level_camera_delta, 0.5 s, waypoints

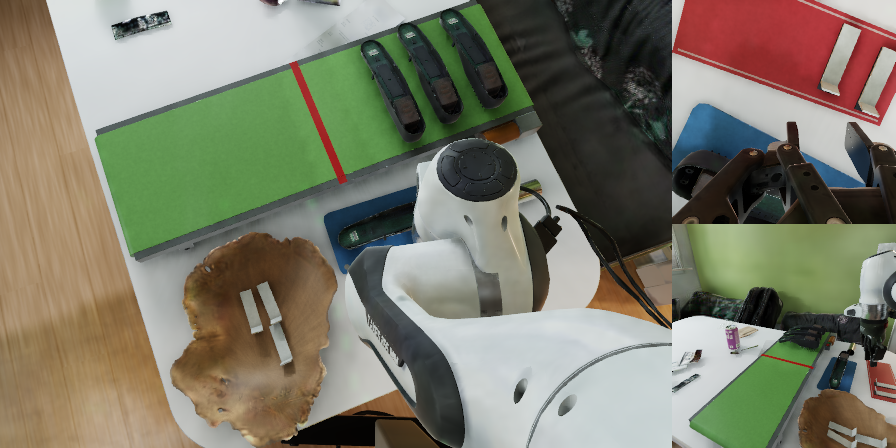R 157 759 119, 9 99 -11, -69 -2 -72, 40. Camera 854, 1 97 24, 100 -1 0

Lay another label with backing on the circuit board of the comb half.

R511538452495539494498
